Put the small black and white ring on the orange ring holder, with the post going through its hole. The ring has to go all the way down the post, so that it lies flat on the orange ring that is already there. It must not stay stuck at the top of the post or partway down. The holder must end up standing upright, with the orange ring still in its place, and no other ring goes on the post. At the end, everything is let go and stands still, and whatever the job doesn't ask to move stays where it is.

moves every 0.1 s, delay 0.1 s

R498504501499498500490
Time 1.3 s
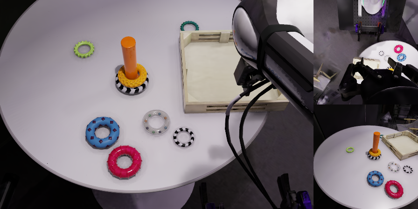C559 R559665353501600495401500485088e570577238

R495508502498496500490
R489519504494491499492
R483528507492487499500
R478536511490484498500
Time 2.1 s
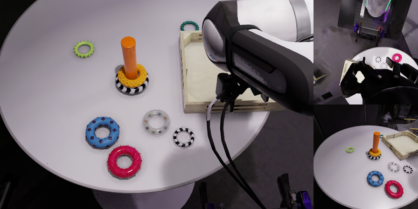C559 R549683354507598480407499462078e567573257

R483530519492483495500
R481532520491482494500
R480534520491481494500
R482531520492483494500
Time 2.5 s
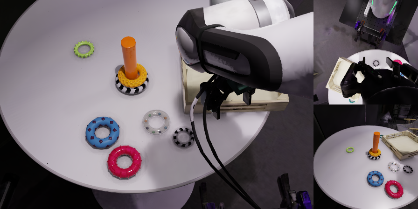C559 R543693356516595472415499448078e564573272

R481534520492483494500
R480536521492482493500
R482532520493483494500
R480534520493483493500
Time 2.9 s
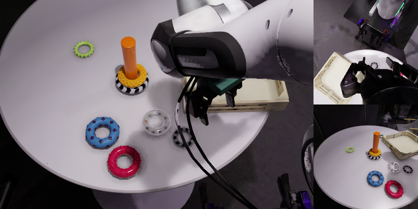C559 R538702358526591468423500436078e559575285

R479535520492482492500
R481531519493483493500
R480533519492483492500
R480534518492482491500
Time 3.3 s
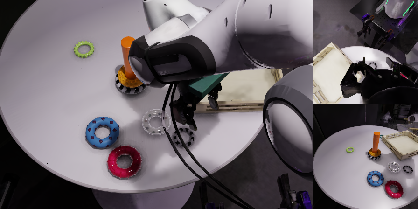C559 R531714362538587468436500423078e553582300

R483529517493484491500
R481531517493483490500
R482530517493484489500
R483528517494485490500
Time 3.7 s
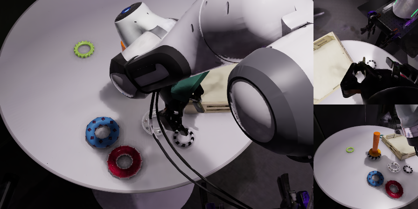C559 R526723364549582470448500415078e547588309

R487519515495489492500
R490516514496491493500
R492512514497492494500
R493509513498492494500
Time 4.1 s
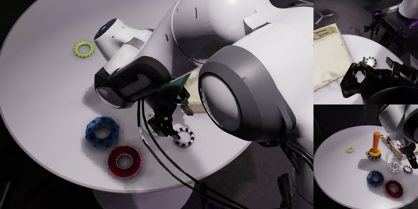C559 R522730366557578472456500410078e541596316

R493508511498492494500
R494506510498493495500
R495505509498494495500
R497504510498494495500
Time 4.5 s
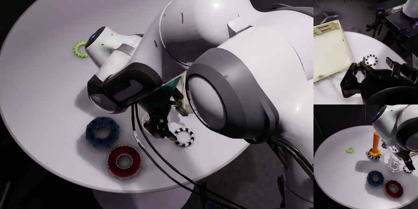C559 R519734367561575475461500408078e537600319

R497503510498495496500
R497504510498495496500
R498502509499495496500
R499500508499496496500
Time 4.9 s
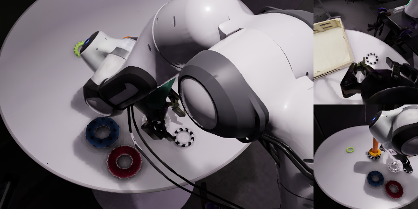C559 R518736368563574476465500407078e535602320

R500497507499497497500
R501496507499498498500
R502495507
R502495506
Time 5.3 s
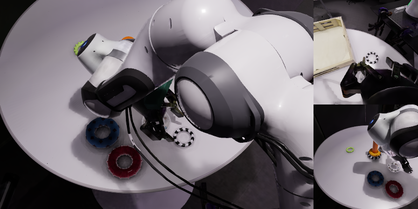C559 R518736368564573476466499406078e535603321

R502496505
R501498504
hold
hold
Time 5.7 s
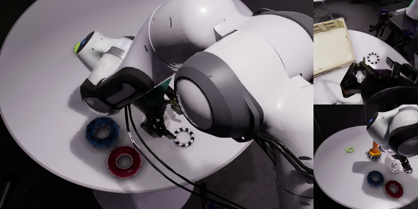C559 R518735370565572477467499406078e535604321

hold
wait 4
R503502499
R505505498
R511512495
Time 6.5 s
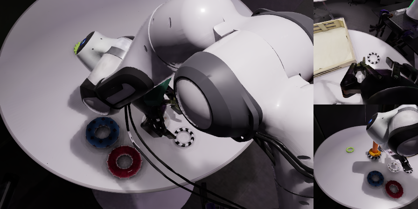C559 R519736370566572476467499406078e534604322

R516518493
R514518493
R512520493
R509520494
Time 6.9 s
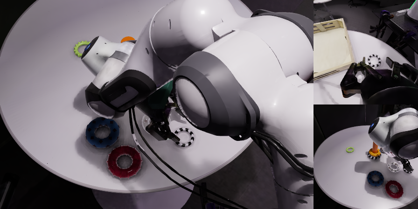C559 R523740368567570476467498406078e534606323

R508520495502500502500
R506517496503500502500
R504516496503501502500
R502515497503501502500
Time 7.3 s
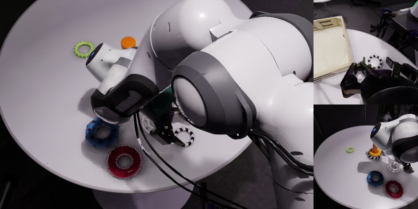C559 R525743368567570476468498405078e534607323

R501515497503502502500
R500515498503502502500
R500514498503502502500
R499514499504502502500
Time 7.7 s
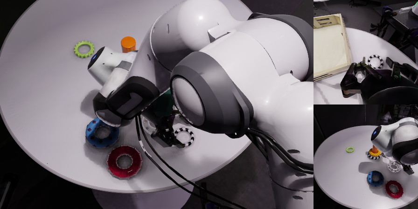C559 R525746367568570476469497405078e534608324

R499511500504502502500
R498509500504502502500
R498507500504502502500
R498506500504502502500
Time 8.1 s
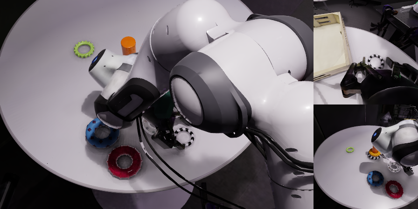C559 R525747367567570476469498405078e533609325

R498506500504502502500
R498506500503502502500
R499505499502502502500
R501503498
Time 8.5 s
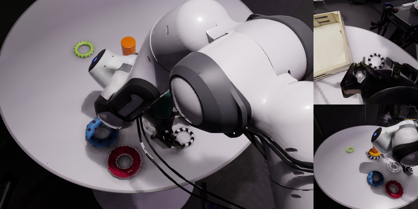C559 R524748368566571477468499405078e534609325

R502502498
R502500498
R501499498
R501499498
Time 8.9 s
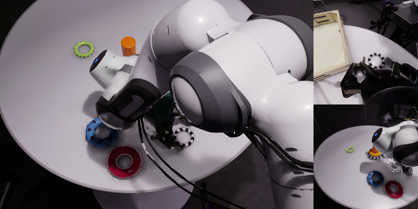C559 R525749367566572477466500406078e534609325

R501499498
R500499498
R500499498
R499499498
R499499499
R498499499
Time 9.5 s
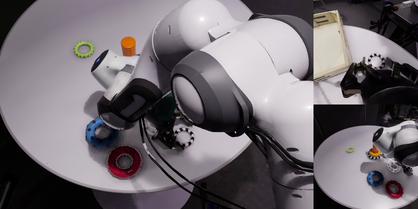C559 R525749367566572476466500406078e534609325

hold
hold
hold
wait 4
R500499501500500500460
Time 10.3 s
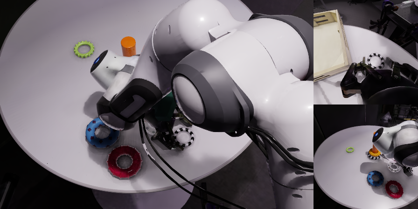C559 R525749367565572477467500406078e534608325

R500499501500500500460
R500500500500500500460
R501502499500500500460
R501502498500500500460
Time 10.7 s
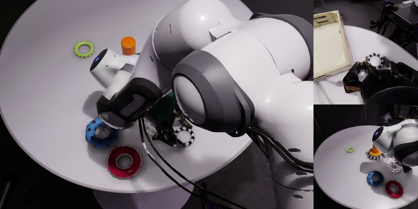C559 R525748367565572477467500406061e534608325

R501502498500500500460
R501502498500500500460
R501502498
R501502498
R501502499
R501502499
R501499499
R500495499
R498484502500498500490
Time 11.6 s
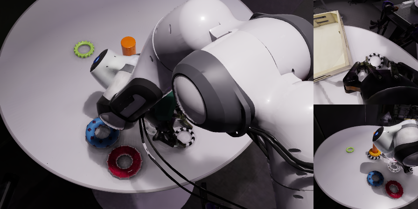C559 R525748367565572477467500406061e534607324

R496473505500497500490
R491456513500493500490
R488440518500490500490
R483427525500485499490
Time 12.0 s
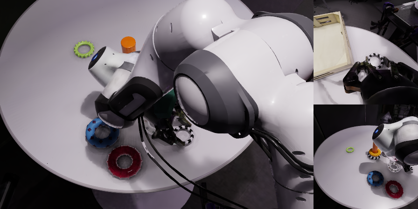C559 R523742369565573479471499404061e535604322

R480421531500481498490
R477419536501478497490
R474420539501477497490
R473421540500477496490
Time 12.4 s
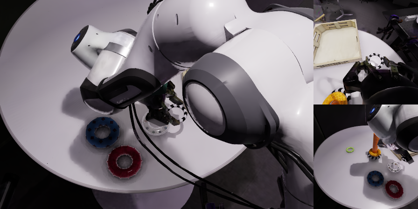C559 R515719379567574495493500400061e537596314

R473422540500477496490
R471429543500477497490
R469436545500477497490
R469451545500479497490
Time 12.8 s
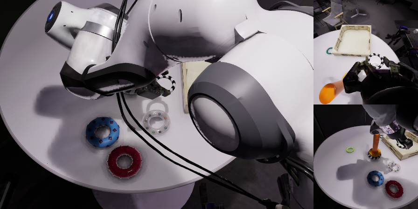C559 R507703389566574510514500401061e537593310

R469463544500482496490
R471474540500484496490
R470485542500486496490
R468493543500487497490
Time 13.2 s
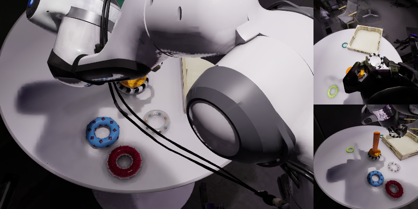C559 R500695399564573522532501405061e535594310

R468498543500488497490
R472500537500490498490
R475500533500491498490
R477498530501492499490
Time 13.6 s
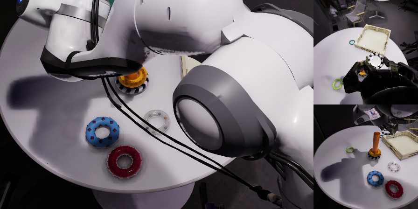C559 R493696407563573528541499409061e532598314

R479497528501493499490
R481495525501494499490
R483495523501495499490
R485495520501496499490
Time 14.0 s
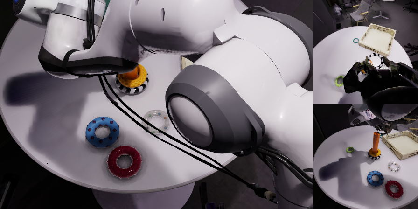C559 R490697412561573531547499411061e531601316

R486495519501496499490
R486495519502496499490
R487495519502496499490
R488495517502496499490
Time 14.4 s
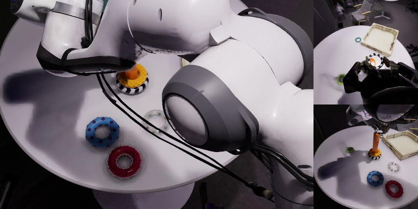C559 R488697415560573533549499413061e530603317

R490494515501497499490
R491493513
R492493511
R493493510
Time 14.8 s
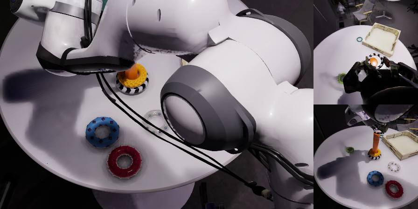C559 R487698416559573534550499414061e529604318

R493493510
R493493510
R495494508
R498496506
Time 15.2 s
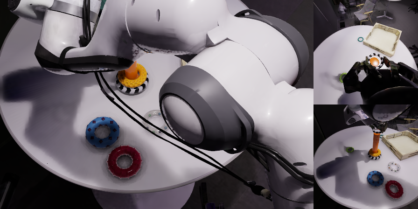C559 R485697418558573535552500414061e529605318

R500497503
R502498500
R502498499
R502498498
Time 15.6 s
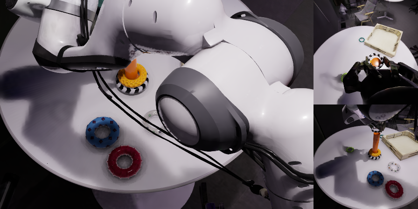C559 R485696419559573535552500414061e528606318

R502499498
R501499499
R501500499
R501501498
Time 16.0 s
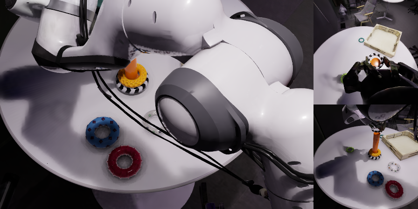C559 R485696418560572535551499414061e528606318

R501503496
R502508495
R502513494
R502519495
R502522496
R501530498
R500536499
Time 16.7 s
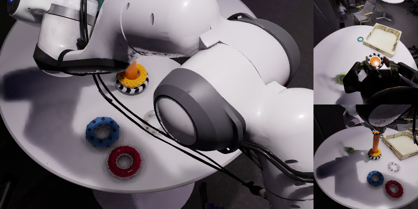C559 R486701417561572534551497414061e527608319

R499545499503501502490
R498550500503501502490
R498553500503500503490
R497552501503500503490
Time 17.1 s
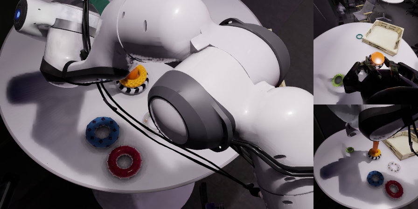C559 R486714417562571534551496414061e525613322

R497538501503501503490
R497533501503501503490
R495529502503501504490
R495527503503501504490
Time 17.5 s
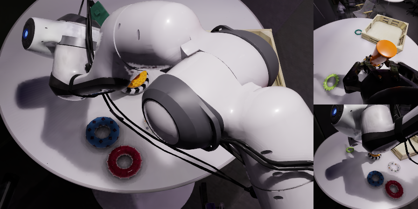C559 R487725416562571534552496414061e523618324

R495524503502501504490
R495522503502501504490
R495519503503501504490
R495517503503501504490
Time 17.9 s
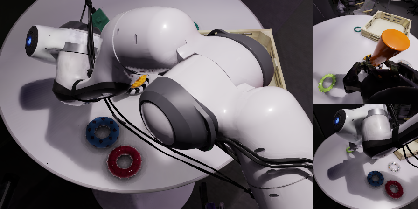C559 R487731416562571534552496414061e522621325

R495516503503501504490
R495515503503501504490
R495513503503501504490
R495512503502501504490
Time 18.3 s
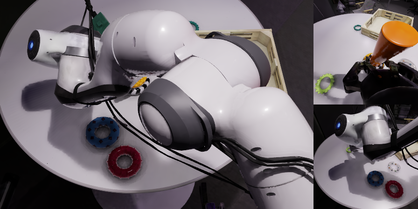C559 R487733416562571534551496414061e522622325

R495512503502501504490
R495510503502501504490
R495509502502501504490
R495507502503501504490
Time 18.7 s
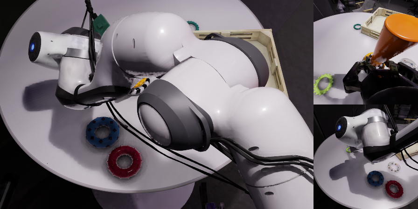C559 R487735416562571534551496414061e521624326

R495506502503501504490
R495505502503501504490
R495505502502500504490
R496505501502500503490
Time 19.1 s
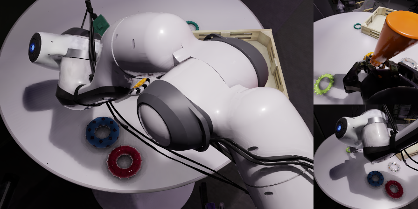C559 R486735417561571535551498414061e521624326

R498504500
R500503499
R500502499
R501501498
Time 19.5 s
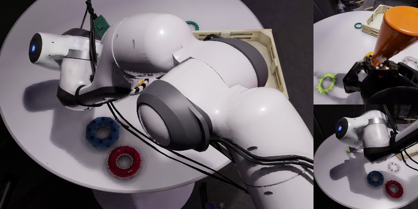C559 R485736417560572536551500414061e521624326

R501501498
R501500498
R501500498
R501500498
R501500498
R501500498
R501500498
R501500498
R501500498
hold
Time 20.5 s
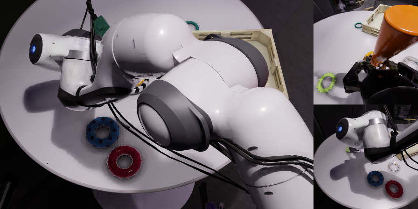C559 R485736417559572536551500414061e521624326

hold
hold
R501500500499501500514
R501500500500501500514
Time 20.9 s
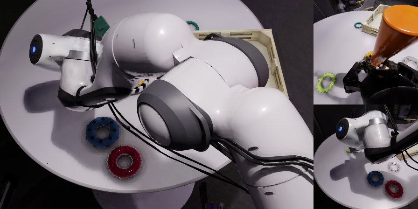C559 R485736417559572536551500414061e521624326

R501500500500501500514
R500500500500501500507
R499498501
R499498502
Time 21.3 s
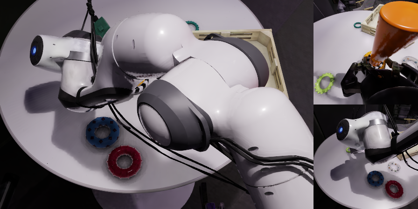C559 R486737417560572536551500414074e521624326

R499498502
R499498502
R499498502
R499498502
R499498501
R497496499499500500514
R494493497499500500514
R487484491499500499511
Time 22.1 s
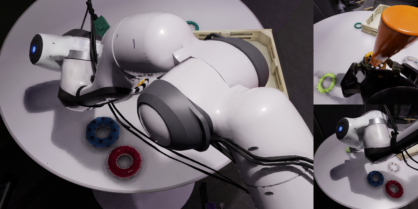C559 R485736417559572536551501414087e521623325

R480476486
R473466480
R469460476
R469459476
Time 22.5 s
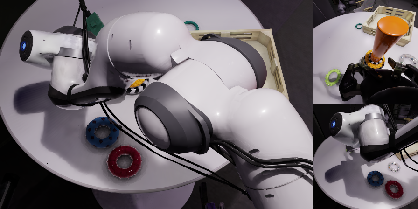C559 R478729414559572536550502414088e520621323

R472461478498499498500
R480470483497499498500
R487479487497499498500
R495489492497499498500
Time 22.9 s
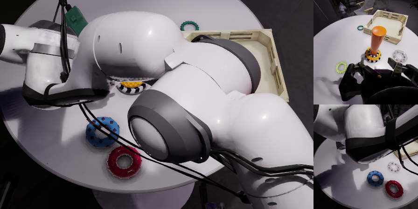C559 R470718409558572537550503414088e518619320

R500495495497499497500
R502498496497499497500
R501498496497499497500
R501498496497499498500
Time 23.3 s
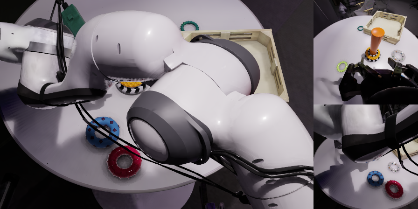C559 R470718409559572536550503414088e517618319

R500498496497499498500
R500498496
R499499497
R499500498
